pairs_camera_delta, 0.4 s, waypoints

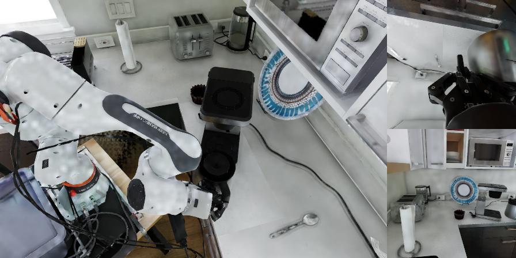R 99 239 727, 67 27 69, -35 -71 61, 18. Camera 873, 0 -62 -79

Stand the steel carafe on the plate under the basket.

position x=+1 y=-20 z=-15 rotation rx=+0.6 ry=+2.7 rz=-0.7 grip=-18
